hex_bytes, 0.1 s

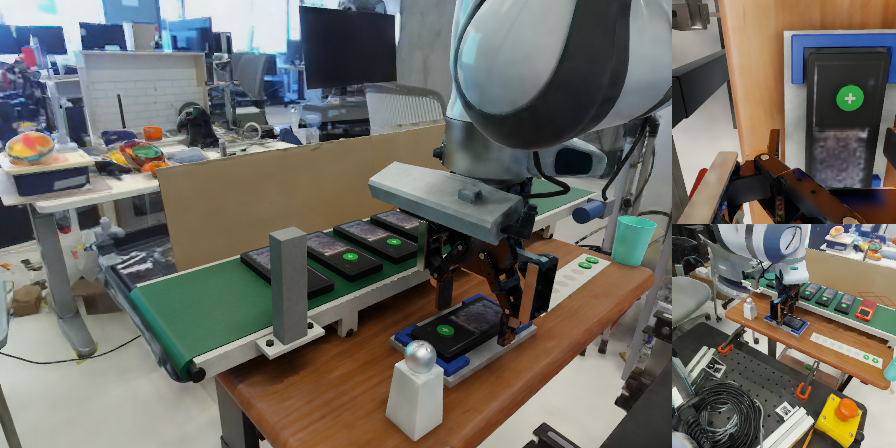R 151 269 399, 3 100 1, -60 1 80, 77. Camera 295, 1 37 93, 100 -2 0

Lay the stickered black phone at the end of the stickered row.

8008008187F780680D235
